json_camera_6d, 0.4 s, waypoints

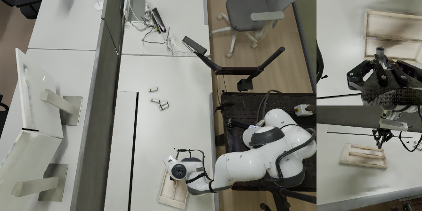R 96 418 1168, 0 31 95, -19 93 -30, 23. Camera 1325, 0 -30 -95
{"arm": {"position": [0.096, 0.418, 1.168], "rotation": [0.982, 0.179, -0.058, -0.189, 0.934, -0.304], "gripper": 0.023}}

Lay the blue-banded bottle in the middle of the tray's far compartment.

{"arm": {"position": [0.090, 0.500, 1.160], "rotation": [0.966, 0.248, -0.078, -0.260, 0.921, -0.291], "gripper": 0.000}}
